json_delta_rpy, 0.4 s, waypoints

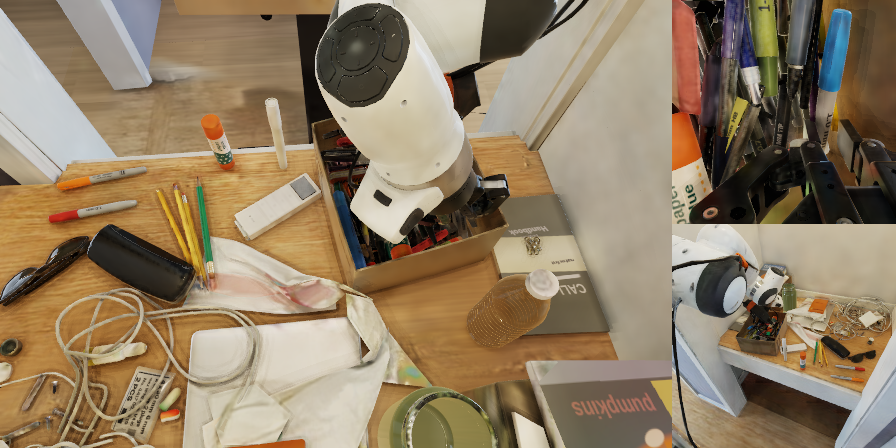R 666 213 57, -10 46 -88, 2 89 46, 21. Camera 928 43 553, -45 0 -89, -1 100 0

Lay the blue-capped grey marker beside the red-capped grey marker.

{"arm": {"position": {"x": -0.3, "y": 0.6, "z": -7.0}, "rotation": {"roll": -0.7, "pitch": -0.1, "yaw": -0.3}, "grip": 0.00}}
